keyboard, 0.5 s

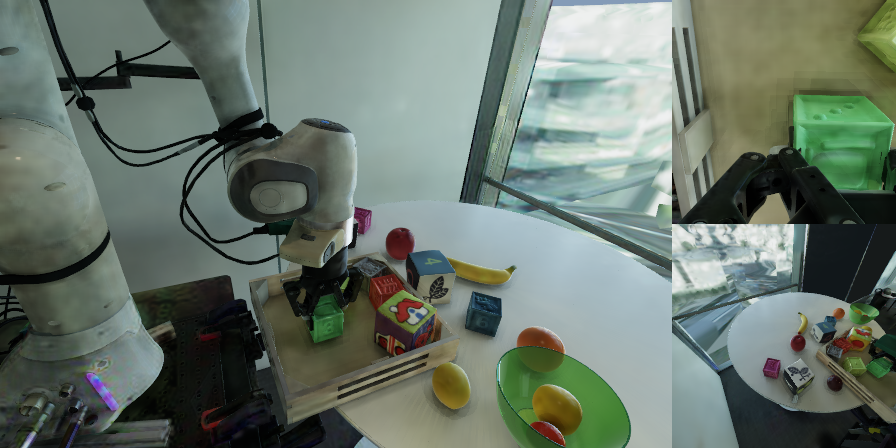R -11 440 449, 0 100 -1, 93 1 38, 48. Camera 480, 1 48 88, 100 -2 0

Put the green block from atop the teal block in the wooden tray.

> z29
